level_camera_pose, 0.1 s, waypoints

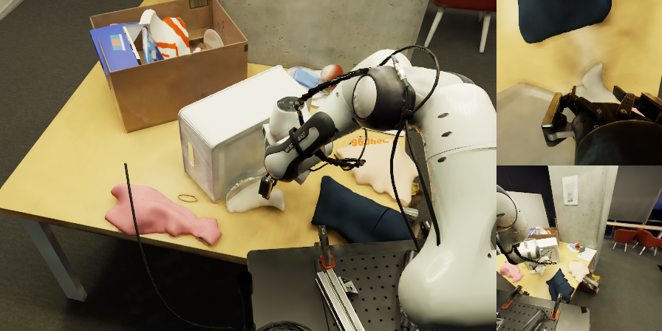R 75 1085 899, -9 100 5, -50 0 -86, 88. Camera 1153, 0 74 67, 100 0 0
R519771475491600505450500414088

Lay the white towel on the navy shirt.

R519775475492600505445500416088
